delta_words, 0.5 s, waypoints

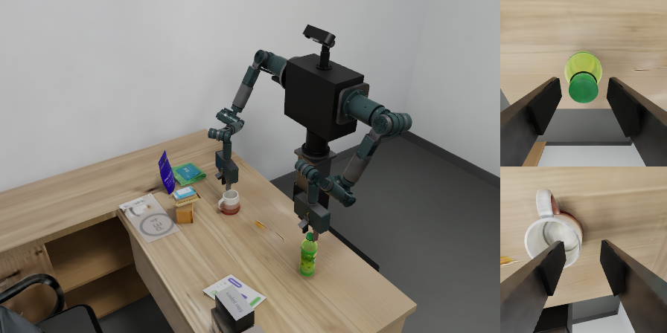R -114 1259 1686, -5 99 10, -48 -11 87, 37. L 231 1171 1251, 4 100 4, -57 -1 82, 49. Camera 1383, 0 56 83, 100 0 0

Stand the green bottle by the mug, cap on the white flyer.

R right 0 open 1 L right 2 down 4 tipaway 0 close 41
